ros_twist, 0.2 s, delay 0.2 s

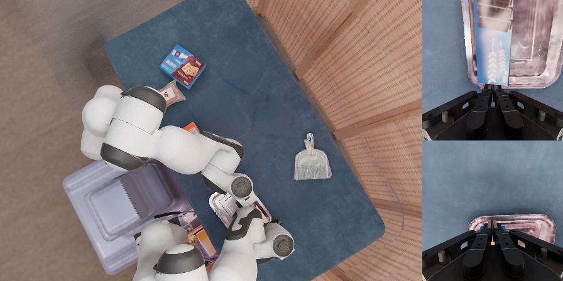R 391 -345 51, 0 -1 -100, -97 -23 0, 1. L 339 -125 46, -1 1 -100, -97 -24 1, 1. Camera 272 -45 1383, 4 9 -99, 92 -39 0

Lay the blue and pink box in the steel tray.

right_twist: {linear: {x: 0.011, y: -0.053, z: 0.058}, angular: {x: 0.00, y: 0.00, z: 0.00}}
right_gripper: {position: 0.000}
left_twist: {linear: {x: -0.014, y: 0.054, z: 0.058}, angular: {x: 0.00, y: 0.00, z: 0.00}}
left_gripper: {position: 0.000}
